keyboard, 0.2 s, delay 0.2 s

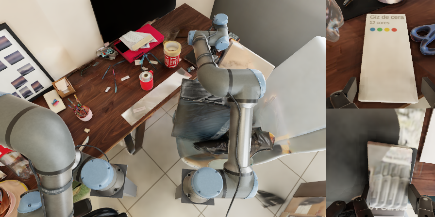R 359 995 921, 9 99 5, 59 -9 80, 56. L -531 1007 87, -20 71 68, 96 0 28, 87. Camera 1032, 1 89 46, 100 -2 0

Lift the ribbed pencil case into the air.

R> r10 x40 L> r8
